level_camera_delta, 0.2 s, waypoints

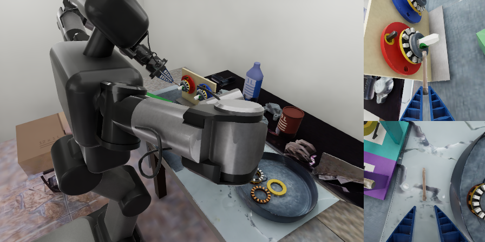R 173 608 572, 24 94 25, 74 -1 -68, 26. L -59 543 1042, 75 63 -22, -62 56 -55, 7. Camera 659, 0 62 79, 100 0 0

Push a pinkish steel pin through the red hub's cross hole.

R499504499500502501499 L500499501500500499493
